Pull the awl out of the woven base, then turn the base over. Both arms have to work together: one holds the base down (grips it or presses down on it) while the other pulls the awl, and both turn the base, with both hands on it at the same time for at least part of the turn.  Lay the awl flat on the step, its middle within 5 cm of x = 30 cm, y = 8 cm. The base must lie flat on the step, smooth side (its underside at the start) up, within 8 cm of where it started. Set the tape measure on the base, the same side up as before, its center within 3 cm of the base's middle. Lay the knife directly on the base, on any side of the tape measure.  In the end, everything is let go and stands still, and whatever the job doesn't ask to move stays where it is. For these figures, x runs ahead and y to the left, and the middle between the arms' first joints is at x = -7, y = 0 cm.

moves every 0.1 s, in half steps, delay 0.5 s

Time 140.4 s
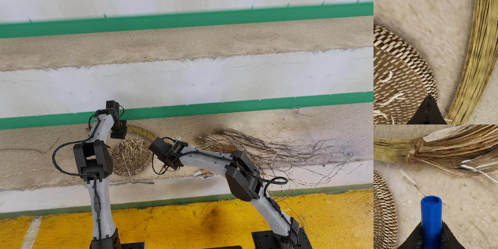C548 R471695374485584553579542456015 L402698412495595532505468595000

R531556478478506481490 L505498537512492500500
R527544480482504481490 L505502533510494501500
R524522485488502484490 L506500529510496501500
R522510489492502487490 L507498525510496501500
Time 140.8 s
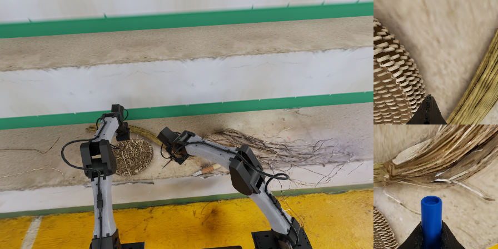C548 R478697378487591539566537435015 L401708418490594532479467592000

R526504488492502487490 L507496521510496501500
R526502488492502487490 L507500519508498501500
R528500488494502487490 L508506513506498501500
R528498488494502487490 L509512509
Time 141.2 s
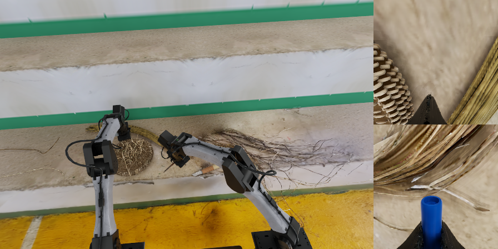C548 R479707377491594532566529431015 L401711420490594533476466591000

R528496488494502487490 L509514507
R528496488494502487490 L509512507
R528496488494502487490 L509508507
R528498488496502487490 L509508505
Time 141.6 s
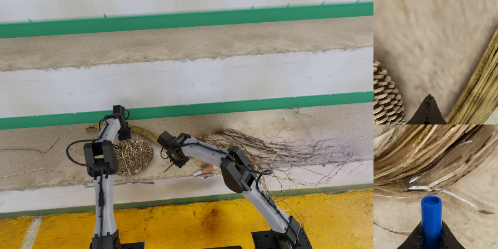C548 R478708377491595531566529431015 L401711422490593536476463590000

R524500489495502489490 L510508503
R519500493497500492490 L510508503
R513498496 L510510501
R506496501 L510508499
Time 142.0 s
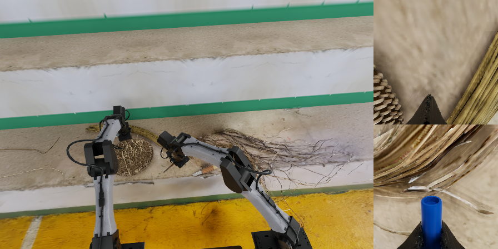C548 R479707376492595530566527430015 L401712422490592537476462589000

R504496503 L508508497
R501496504 L508508497
R499496504 L507508495
R498496502 L507508495
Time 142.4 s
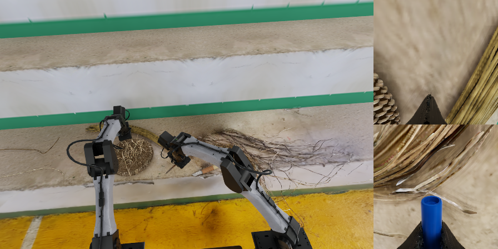C548 R482708375496596527567523429015 L401712423489592538475461589000

R498496502 L507508495
R498496502 L507508495
R498496502 L505508495
R498496502 L505508495
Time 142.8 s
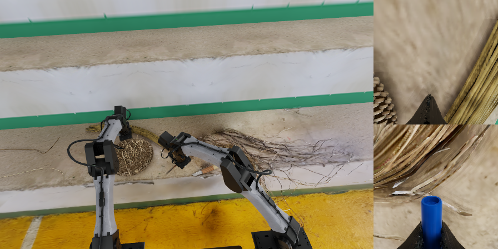C548 R482708375498596528567522429015 L401712423488592538475460588000

R498496502 L505508495
R498496502 L505508495
R498496502 L505508495
R498496502 L507508495
R498496502 L507508495
R498496502 L505508495
L505508495
R498496502 L505508495
L507508495
R498496502 L507508495
L505508495
L505508495
L507508495
R498498502 L505508495
R498500502 L505508495
R498504502 L505506495
R498510502500500500490 L505506495
R498514500498500498490 L505506495
R498520500 L507506495
R498524502 L507506495
R500534498495500495490 L505508495
R502540498495500493490 L507510493
R503542496493500493490 L507514491
R507544493493500491514 L508520487494500497500
R509540491493500491507 L508524483490498497500
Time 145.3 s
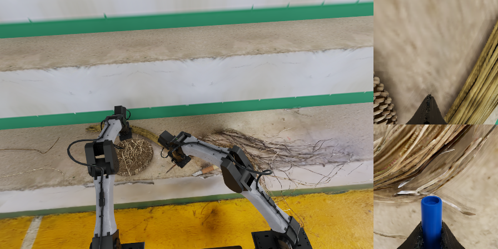C548 R482707375497596529567524430015 L401712423488592538475460588000

R511534491493500493505 L511530477487498494500
R512528490495500493500 L512536469485498494500
R512516490497500495500 L515538464481498493500
R512502488498500498500 L518542456477498493500
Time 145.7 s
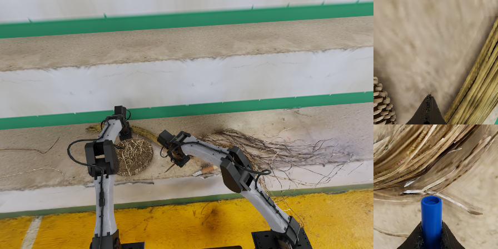C548 R480707376496596529567524430015 L401712424487591539475459588000

R514480488502500500500 L521544448475498492500
R512454488505500507500 L524546441471498492500
R500422484514500514500 L528544433467500489500
R491406481519502521500 L529546423463500489500
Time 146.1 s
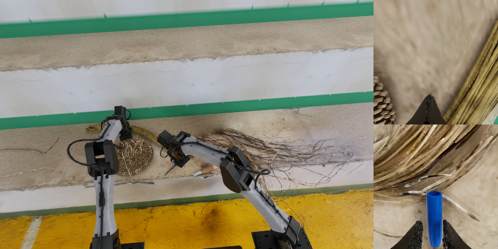C548 R480707376496596529567524430021 L401712424487591539473459587000

R468404467527502526540 L530544415460502486500
R452412455532504531540 L533542408456502486500
R425434431539502538535 L536540400454504485500
R409450416543504542515 L540538390450504485500
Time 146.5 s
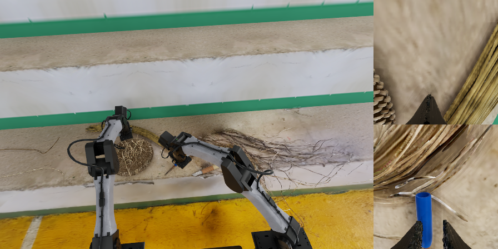C548 R483705374496596529567524430021 L401712424486591539471459586000

R394466406550508549507 L542538385448504483500
R382472407556512558500 L541536383446504482500
R382488407560514563500 L541534383448504483500
R384496409561514569500 L539532382448504483500
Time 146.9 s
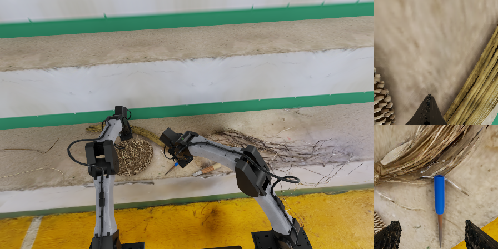C548 R480691369485589542563542435068 L401712423486591538470459586000

R393512424562516573500 L539530380448502483500
R400538435562518573500 L537530380450502483500
R415574460558518565500 L537528380450502483500
R431586474552516560500 L540528374448502483500
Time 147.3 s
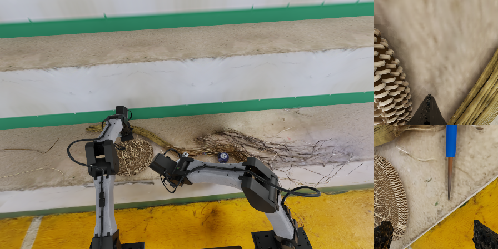C548 R465692350469573561556565449075 L403712420488593533470465588000

R443564504547512555500 L540528372448502483500
R442536522543510554500 L543526369448502483500
R442500538535506549500 L543528367448502483500
R449486547528504542500 L543526367450502483500
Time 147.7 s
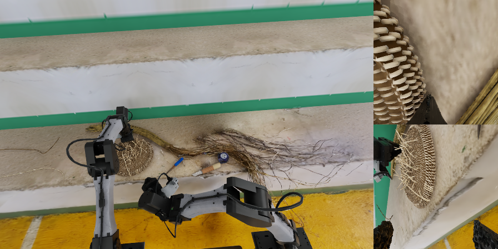C548 R447698337453541579532591472075 L404712416489595530470468590000

R466484556518502527500 L543528367452504483500
R474490557512502516500 L543528369452502483500
R480502542507498507500 L542526373454502485500
R479512523504494503500 L540526376456502486500
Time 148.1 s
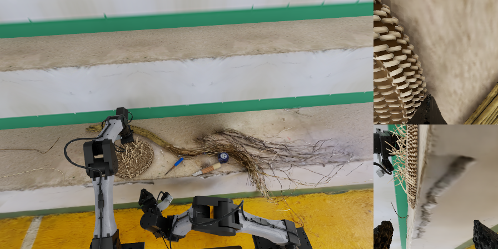C548 R438713337451515586513599491075 L405712413490595528469470590000

R485526506502490498500 L540526374456502486500
R486536498501490494500 L540528374456502486500
R489544492501488492500 L540526376458502486500
R491544493499490492500 L540526376458502486500
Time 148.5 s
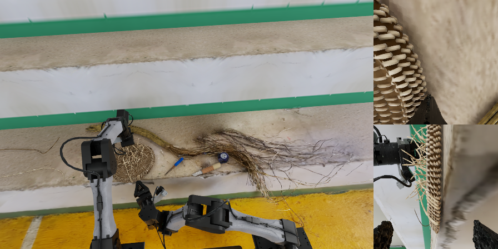C548 R433707349455502589500600498075 L407712408490596526469472591000

R493544491499490492500 L540524376458502486500
R493544491499490492500 L540524376458502486500
R493544491499490492500 L538524376458502486500
R493544491499490492500 L537524380458502486500
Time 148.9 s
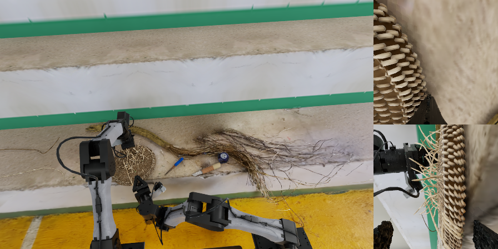C548 R432704351455500590498600499075 L409712404490596526469473591000

R495540491499492494500 L535524384460502486500
R497526495501494496500 L532524387462502487500
R498506498 L534522388460502486500
R498494500 L533520392460502486500
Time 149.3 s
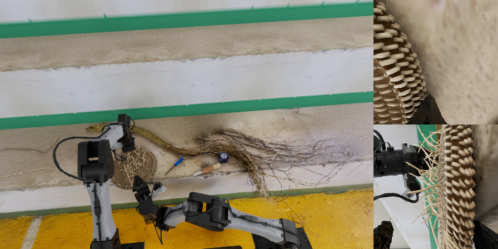C548 R431705351455500589498600499075 L411712399491597525469474592000

R500490500 L531522397460502486500
R500492500 L531522397460502486500
R502492500 L531522397460502486500
R502492500 L531524397458502486500
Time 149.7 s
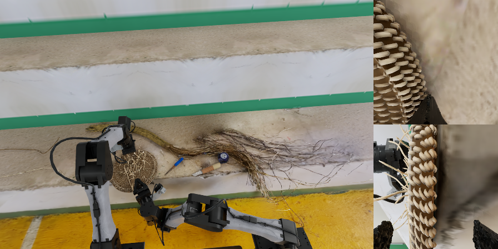C548 R431711350451503587503600499075 L412712395491597525469474592000

R502492500 L531524397458502486500
R502492500 L528522399458502486500
R502494500 L530522399458502486500
R502496500 L528522399458502486500
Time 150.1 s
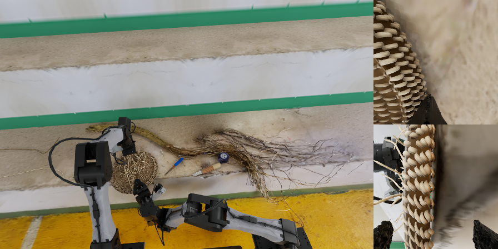C548 R431711349451503587503600499075 L412712395491596525469473591000

L530522399458502486500
L530524399458502486500
L530524399458502486500
R500496500500500500460 L515510450479502493500
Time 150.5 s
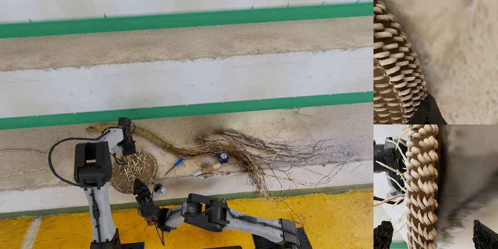C548 R431710349451502587502600499075 L412712395491596525469473591000

R500492500500500500460 L502496502500500500500
R500492500500500500460 L501486504
R500492500500500500464 L503476505
R500492500500500500474 L501452506500506502500
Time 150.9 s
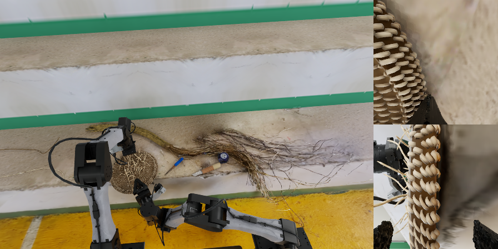C548 R431710349451501587501600499075 L412712395491596525469473591000

R500502500499500494483 L501428510499510504500
R500502500499500494483 L499392508498522512540
R500502500499500494483 L497362506499532518540
R500500500 L500340486498546528540
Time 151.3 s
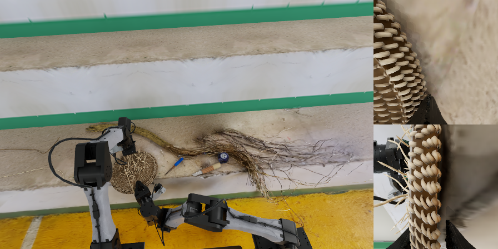C548 R431709349451500587499600500017 L412712395491596526469473591000

R500498500 L503322466499556536525
R500490500 L508300441500568544517
R500484500 L510282429505576551505
R500472500501500492490 L514280413507582553500
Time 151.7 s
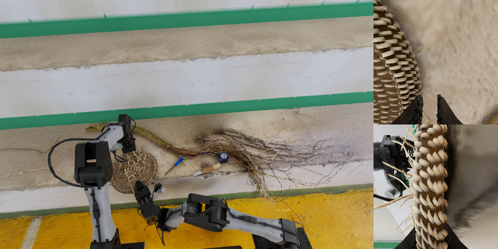C548 R431709349451500587499600500018 L413705397491596525475474593040

R498460500504500488490 L516296397504584557500
R498444500511500479490 L517324377498584558500
R496428499516500474490 L518342369494582560500
R496414499523500465490 L516354373494578558500
